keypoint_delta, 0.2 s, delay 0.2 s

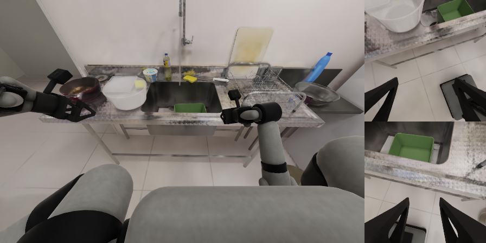R 223 422 450, -15 71 69, 98 0 21, 49. L -362 293 340, 23 76 60, 94 0 -35, 89. Base. Camera 533, 0 72 70, 100 0 0

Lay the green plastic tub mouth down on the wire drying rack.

R500500500496500499505500501 L500500500 B519504499
